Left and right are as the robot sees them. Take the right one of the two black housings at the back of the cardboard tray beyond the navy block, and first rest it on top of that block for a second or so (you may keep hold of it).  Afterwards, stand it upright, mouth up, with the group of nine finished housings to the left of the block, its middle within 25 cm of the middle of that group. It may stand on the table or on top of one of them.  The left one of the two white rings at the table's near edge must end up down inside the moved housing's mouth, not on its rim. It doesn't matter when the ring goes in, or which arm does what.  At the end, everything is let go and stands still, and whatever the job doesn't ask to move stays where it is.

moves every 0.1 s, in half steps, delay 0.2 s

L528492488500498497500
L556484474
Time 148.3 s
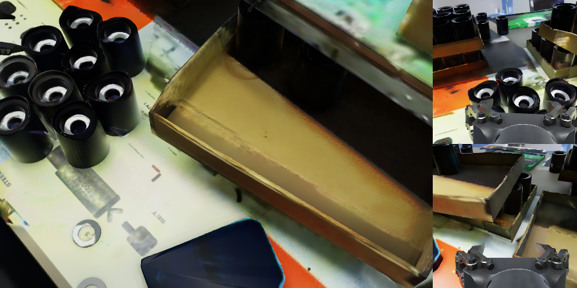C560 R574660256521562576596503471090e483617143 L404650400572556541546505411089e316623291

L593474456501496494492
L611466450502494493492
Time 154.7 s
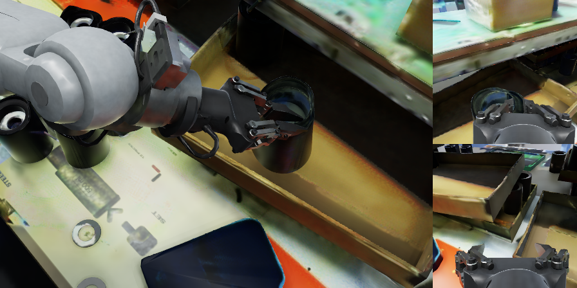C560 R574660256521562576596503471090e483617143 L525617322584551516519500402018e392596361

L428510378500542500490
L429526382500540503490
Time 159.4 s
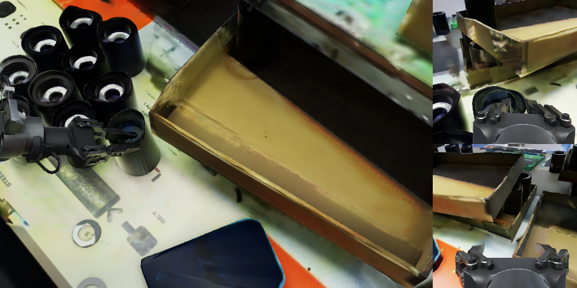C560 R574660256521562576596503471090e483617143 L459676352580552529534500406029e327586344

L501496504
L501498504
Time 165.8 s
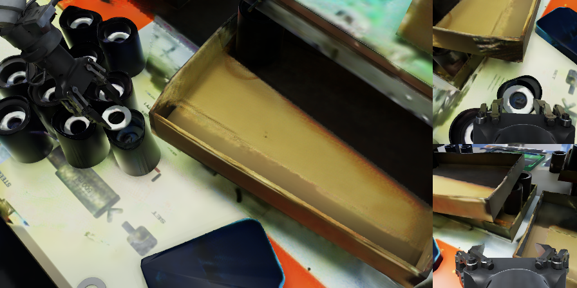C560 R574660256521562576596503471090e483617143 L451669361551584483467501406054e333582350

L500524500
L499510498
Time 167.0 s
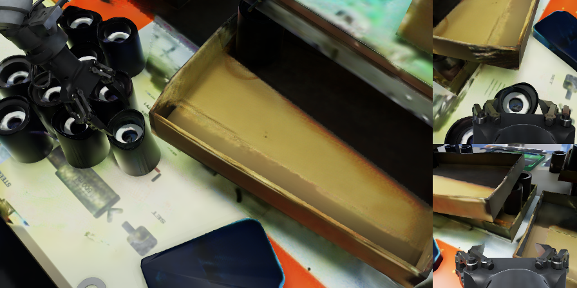C560 R574660256521562576596503471090e483617143 L452666360550585483467500406076e333582350

L487476503
L498490504
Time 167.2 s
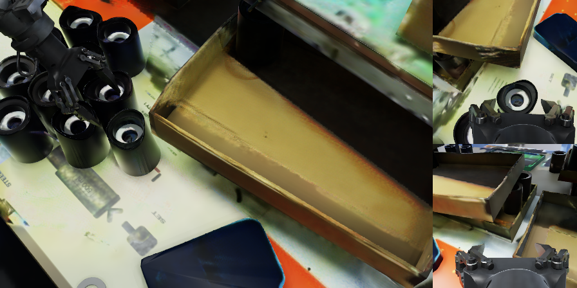C560 R574660256521562576596503471090e483617143 L448661361550585483468501405082e330579349

hold
hold
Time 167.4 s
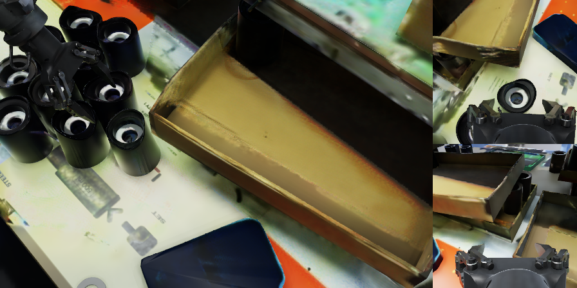C560 R574660256521562576596503471090e483617143 L447659362550585483467501405085e329578348

hold
hold
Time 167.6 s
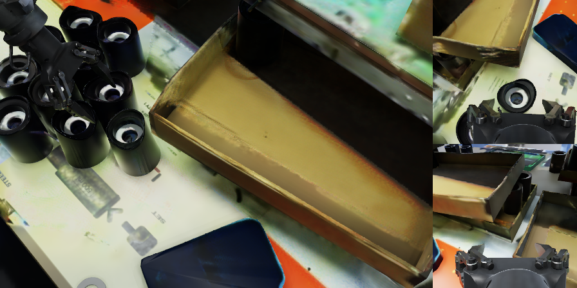C560 R574660256521562576596503471090e483617143 L447659362550585483467501405085e329578348

hold
hold
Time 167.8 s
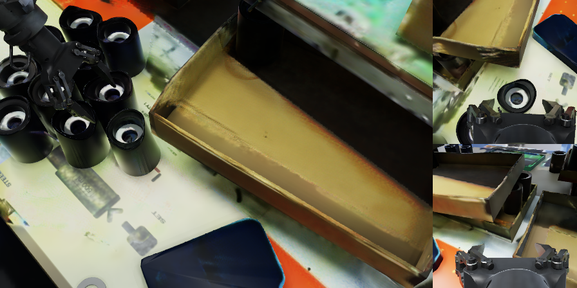C560 R574660256521562576596503471090e483617143 L447659362550585483467501405085e329578348

hold
hold
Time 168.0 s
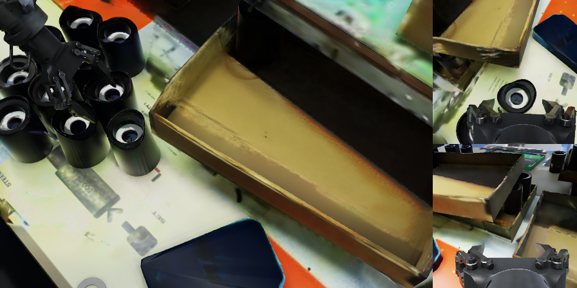C560 R574660256521562576596503471090e483617143 L447659362551585483467501406085e329578348

hold
hold
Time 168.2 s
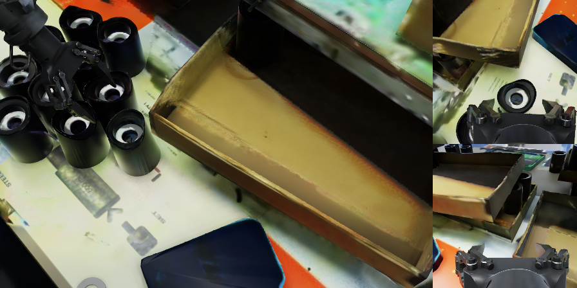C560 R574660256521562576596503471090e483617143 L447659362551585483467501406085e329578348

hold
hold
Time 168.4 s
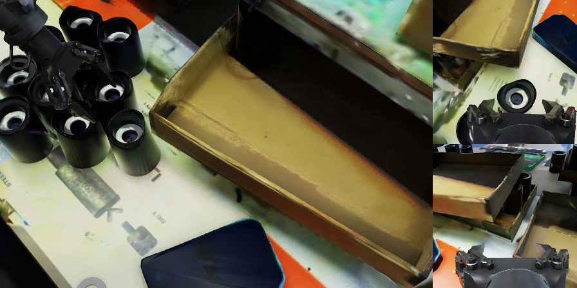C560 R574660256521562576596503471090e483617143 L447659362551585483467501406085e329578348

done
